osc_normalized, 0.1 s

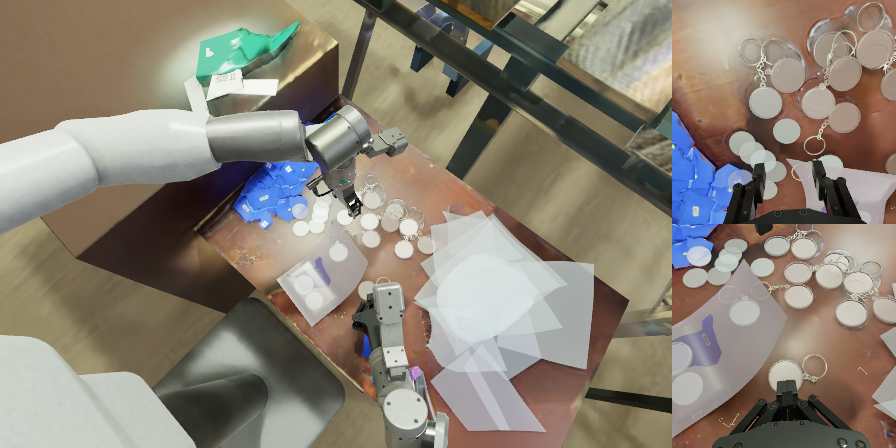R 393 -101 54, 50 59 -64, 76 -65 0, 0. L 496 64 90, 9 -2 -100, -18 -98 0, 45. Camera 272 -121 773, 24 23 -94, 68 -73 0

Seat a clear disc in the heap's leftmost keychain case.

[0.000, 0.000, 0.000, 0.000, 0.000, 0.000, 1.00, -0.009, -0.028, -0.052, -0.020, 0.014, -0.007, -0.23]
